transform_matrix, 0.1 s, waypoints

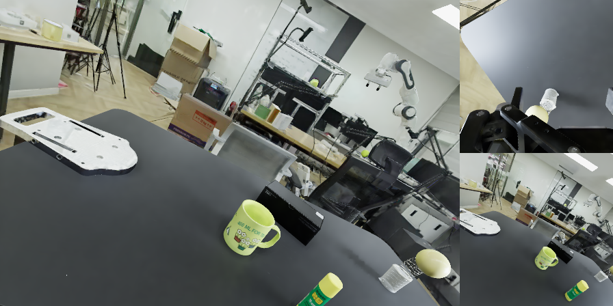R 394 5 338, 17 -33 -93, 27 92 -28, 85. Camera 10 475 355, 94 4 -35, 21 -86 47
matrix: -0.948 0.268 0.170 0.394 0.200 0.921 -0.334 0.005 -0.246 -0.283 -0.927 0.338; gripper: 0.085

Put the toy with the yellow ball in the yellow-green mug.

matrix: -0.899 0.422 0.120 0.440 0.374 0.880 -0.292 -0.024 -0.229 -0.218 -0.949 0.330
